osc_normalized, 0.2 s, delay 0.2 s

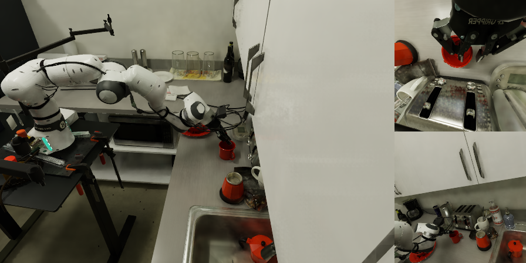R 827 243 76, 68 -8 -73, -8 98 -18, 43. Camera 807 -783 891, -12 79 -60, 99 15 0

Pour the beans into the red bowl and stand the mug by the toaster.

[-0.091, 0.013, 0.178, -0.002, -0.007, 0.006, -0.25]
